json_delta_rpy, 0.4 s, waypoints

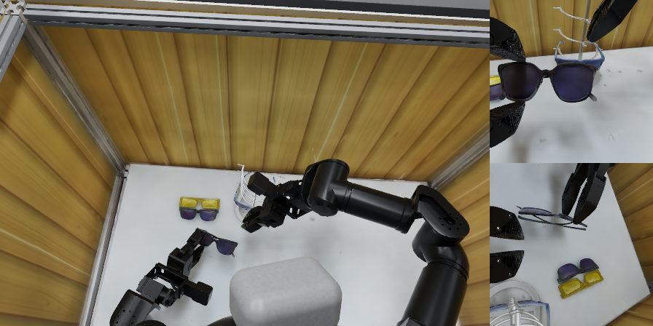R 385 49 163, -4 58 -81, 94 -25 -23, 14. L 344 178 119, 70 -40 -60, -58 18 -80, 55. Camera 41 60 1270, 45 -1 -89, 2 -100 1

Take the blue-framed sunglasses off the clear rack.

{"right": {"position": {"x": 44.6, "y": -64.0, "z": -48.2}, "rotation": {"roll": -7.0, "pitch": -16.7, "yaw": 8.0}, "grip": 0.16}, "left": {"position": {"x": 38.1, "y": 56.2, "z": -55.9}, "rotation": {"roll": 7.7, "pitch": 20.3, "yaw": 10.7}, "grip": 0.48}}
